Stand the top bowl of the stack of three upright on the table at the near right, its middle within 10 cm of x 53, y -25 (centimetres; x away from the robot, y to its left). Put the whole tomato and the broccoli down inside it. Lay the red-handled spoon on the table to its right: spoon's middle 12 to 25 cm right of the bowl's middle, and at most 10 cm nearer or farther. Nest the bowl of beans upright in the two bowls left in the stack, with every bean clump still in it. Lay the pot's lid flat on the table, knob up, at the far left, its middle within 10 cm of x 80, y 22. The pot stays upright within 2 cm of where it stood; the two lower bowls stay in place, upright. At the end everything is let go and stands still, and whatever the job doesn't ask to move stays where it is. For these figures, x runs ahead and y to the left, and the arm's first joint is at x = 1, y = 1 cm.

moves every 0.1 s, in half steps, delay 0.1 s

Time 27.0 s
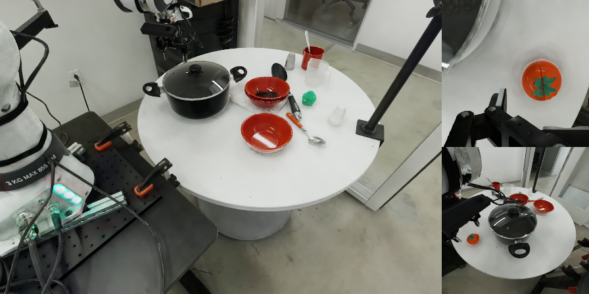C549 R447629478499600497408500538088e424494387

R502572518506500499500
R502550518506500499500
R504530519506500499500
R502520516506500499500
R502510514506500499500
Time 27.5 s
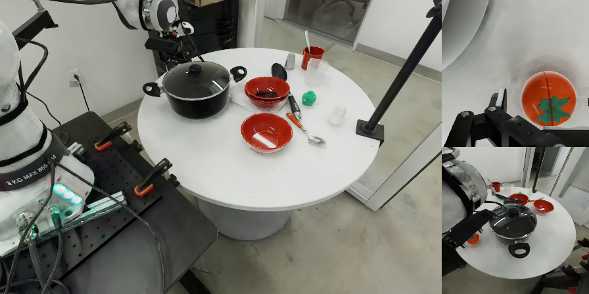C549 R446642478499600497407500538088e425503391

R503506512506502499500
R503502510506502499460
R503502510506500499460
R501502508506500499460
R501502508506500499460
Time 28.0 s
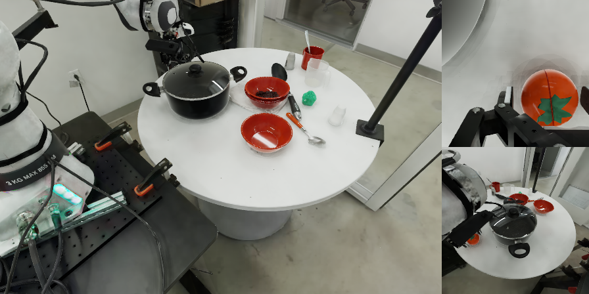C549 R447643479499600498408500538069e425504391

R502502504504500498460
R500502500502500500460
R498482496500500500460
R497462492500500500460
R501414488500500500460
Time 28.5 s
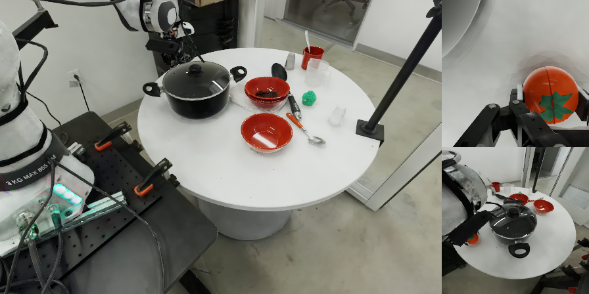C549 R447642481500600500408500538053e425503391

R508368483
R528324461
R547300435496502502490
R579314400494504503490
R604338372493504505490
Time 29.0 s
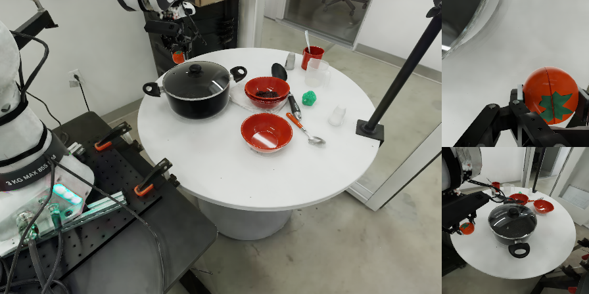C549 R453622482502600503408501540053e425491385

R625386348493502505490
R632422337493502507490
R625454330495502508490
R615472329495502508490
R603484328499502508490
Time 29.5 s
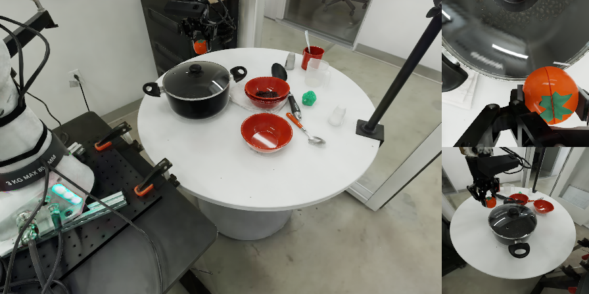C549 R481605458503600500411503545053e432475371

R592492331501502508490
R585500328503502506490
R579504325503502506490
R573510325505502507490
R569514324505502507490
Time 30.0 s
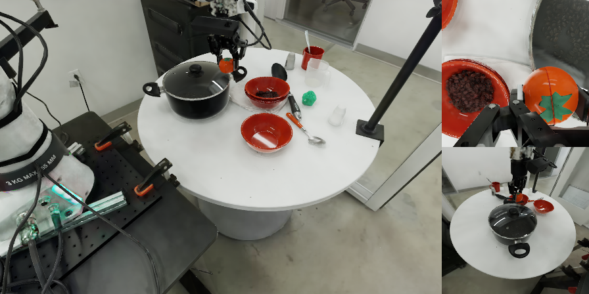C549 R504608427502600498413503549053e440470360

R567520324505502507490
R565522324506504505490
R562526330506504505490
R562526334506502505490
R556528355506502505490
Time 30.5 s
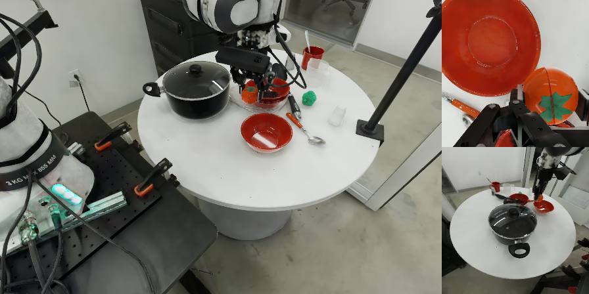C549 R521614393501600497415502553053e449469351

R552530375506502503490
R536530411506500503490
R522530442506498503490
R509520475506498503490
R500510496506496503490
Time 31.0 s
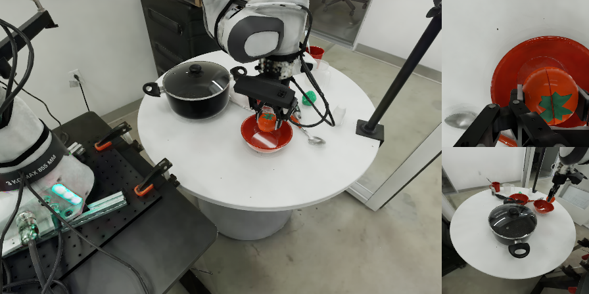C549 R530620371501600497417502555053e455471344

R497502508506496503490
R497496512506496503490
R497496512506496503490
R497496512506496503490
R499496510
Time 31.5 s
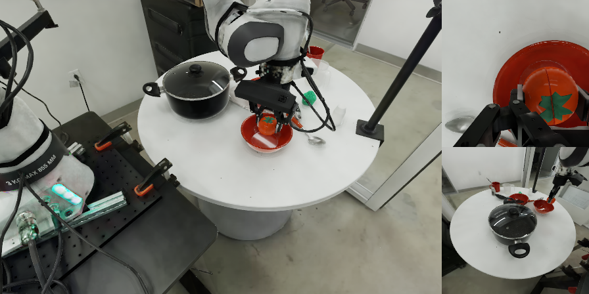C549 R530621370500600498416501554053e457471344

R499496506
hold
hold
R498498498
R496498498
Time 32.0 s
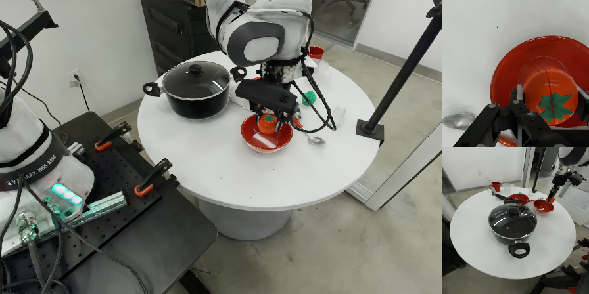C549 R530621371500600500415500553053e457471344

R496498500
R496498500
R496498500
R496498500
R496498500
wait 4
R498514504
R493532505
R491564509
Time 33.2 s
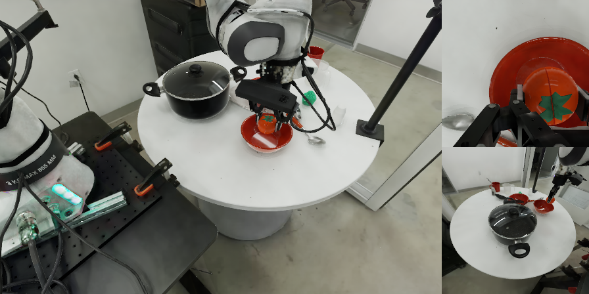C549 R530621372499600500415499553053e457472344

R491596511
R497608508
R505608507
R514588503
R520570504501502494490
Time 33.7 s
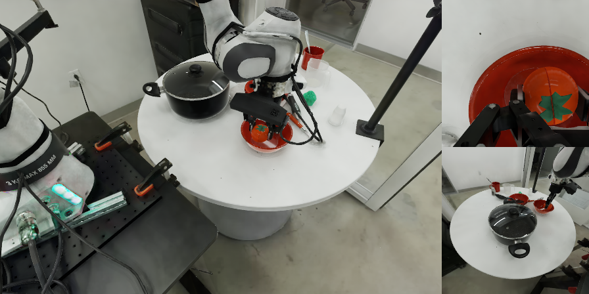C549 R526633372497600499415498553053e461478347

R522550504503502494490
R520538504503502494490
R518528504
R516522504
R514520503502500496514
